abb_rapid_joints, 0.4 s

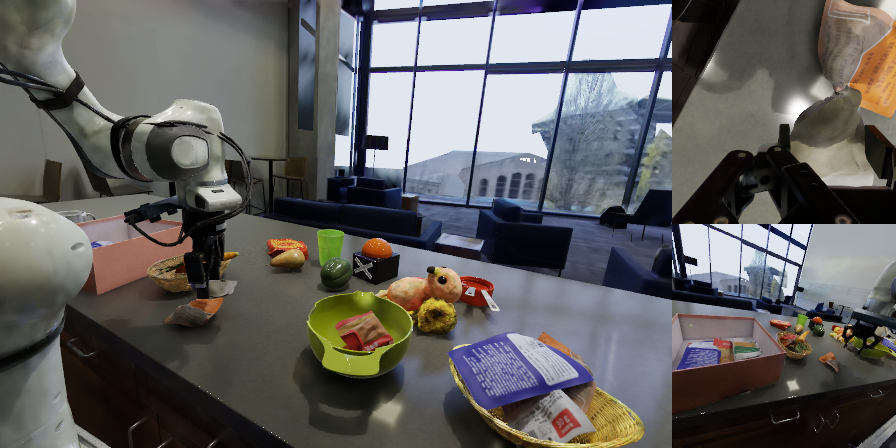R joints 4 -32 0 -168 0 137 68, 321 23 97, 1 0 -100, 91 42 1, 57. Camera -127 -444 382, 89 39 -23, 41 -91 4
MoveAbsJ [3.9,-32.4,0.2,-167.8,0.3,137.1,68.4], vmax, fine, tool0;
g_MoveTo 57.2;

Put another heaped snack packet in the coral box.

MoveAbsJ [3.8,-31.7,0.2,-167.0,0.3,136.3,68.5], vmax, fine, tool0;
g_MoveTo 56.4;
